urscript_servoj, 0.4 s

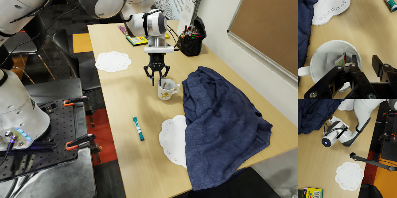R joints -9 54 37 -94 -59 100 -12, 567 108 92, -14 -57 -81, -92 37 -10, 33. Camera 252 -468 650, 30 62 -72, 93 -36 8
servoj([-0.1495, 0.9345, 0.6484, -1.6442, -1.0254, 1.7521, -0.2080])
rq_move(159)

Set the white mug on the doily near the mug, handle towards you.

servoj([-0.1402, 0.9548, 0.6378, -1.6308, -1.0645, 1.7704, -0.1746])
rq_move(157)
